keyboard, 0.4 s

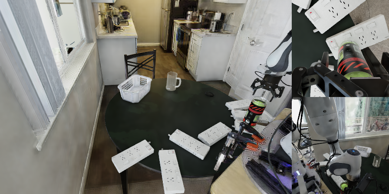R 694 519 778, 0 100 3, 66 2 -75, 87. Camera 738, 1 55 83, 100 -1 0

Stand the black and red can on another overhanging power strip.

> a7 r1 s7 i1 l1
